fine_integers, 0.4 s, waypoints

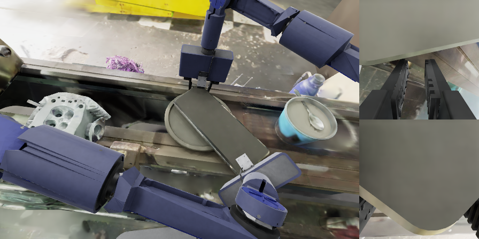R 717 -142 27, -12 2 -99, 22 97 -1, 57. L 412 -247 44, 27 -47 -84, 34 -77 54, 13. Base. Head -6 60. Camera 330 -9 491, 50 -10 -86, -9 -99 7
71655,-14243,2661,-3415,-29974,-126,5706,41242,-24690,4353,25271,5561,2328,1291,0,0,0,-1051,10472

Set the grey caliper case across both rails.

71758,-14213,2675,-3446,-29990,-156,4623,41115,-24699,4368,25274,5536,2299,1276,0,2,7,-1062,10477
